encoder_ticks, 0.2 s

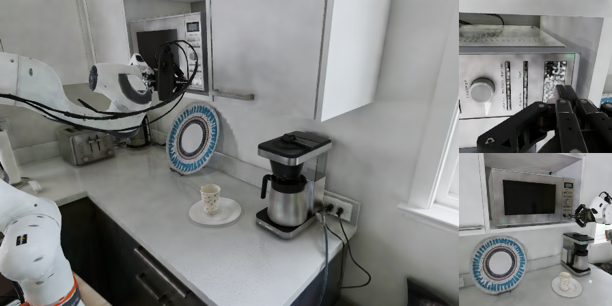R joints -26 -32 15 -138 -47 195 -39, 577 24 562, 99 -6 -12, -12 0 -99, 0. Camera -168 -722 684, 75 56 -36, 60 -80 -1
1753,1685,2219,482,1517,4267,1608,0

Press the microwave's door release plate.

1701,1728,2264,522,1530,4284,1609,0
